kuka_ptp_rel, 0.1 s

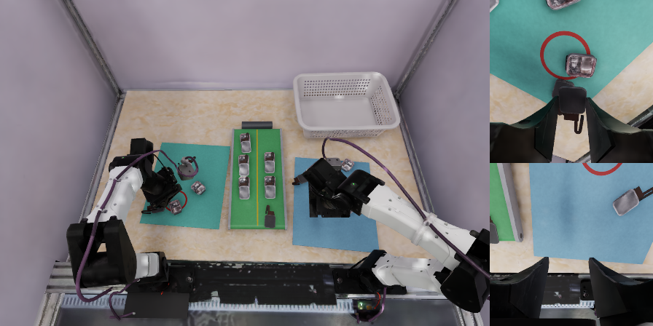R joints 45 67 54 -60 17 42, 171 -175 120, 38 -1 -93, 0 -100 1, 54. L joints 5 76 51 -56 15 63, 229 312 77, 17 -25 -95, -86 -51 -2, 33. Camera -157 25 954, 51 3 -86, 1 -100 -3

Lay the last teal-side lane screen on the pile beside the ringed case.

R: GRIP(53.9)
L: PTP_REL {A1 1.30, A2 1.33, A3 -0.81, A4 1.38, A5 0.06, A6 2.35}
L: GRIP(17.5)
